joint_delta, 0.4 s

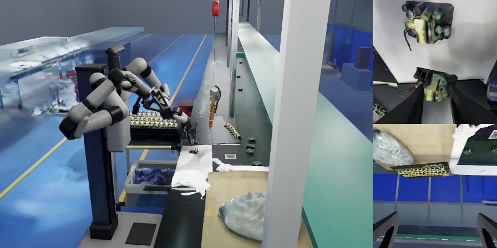R joints 51 73 127 -141 8 -67 -72, 280 -252 353, 78 -1 -62, 1 100 -1, 89. L joints -31 43 -74 -129 -84 69 -95, 380 100 53, 31 20 -93, -95 16 -28, 29. Camera 540 -1687 804, -10 93 -34, 99 11 0

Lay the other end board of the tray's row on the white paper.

R500500500500500500500499 L520492505517505493526494
